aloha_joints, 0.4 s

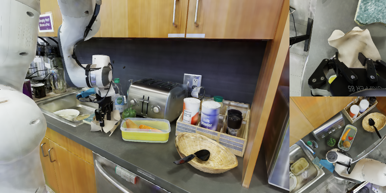R joints -5 14 27 -139 -14 153 106, 456 200 44, 2 1 -100, 96 28 2, 64. Camera -77 -377 455, 80 50 -33, 54 -84 2
[-0.086, 0.248, 0.469, -2.423, -0.246, 2.668, 1.858, 0.74]

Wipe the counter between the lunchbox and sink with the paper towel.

[-0.076, 0.367, 0.432, -2.246, -0.290, 2.574, 1.837, 0.74]
